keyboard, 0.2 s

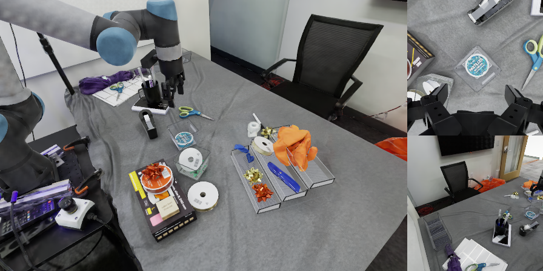R -120 407 637, -1 100 0, 27 0 96, 82. Camera 624, -4 68 73, 100 6 0

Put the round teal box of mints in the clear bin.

-
